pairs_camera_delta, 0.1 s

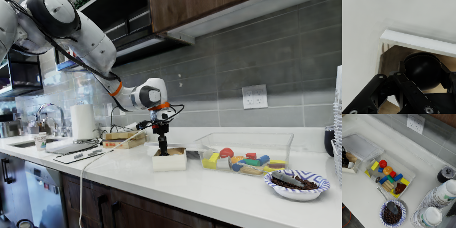R -28 195 867, 11 99 2, -8 -2 100, 49. Camera 279, -10 -99 -6

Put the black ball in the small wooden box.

position x=-4 y=+4 z=+1 rotation rx=+1.9 ry=-0.8 rz=+0.5 grip=-34
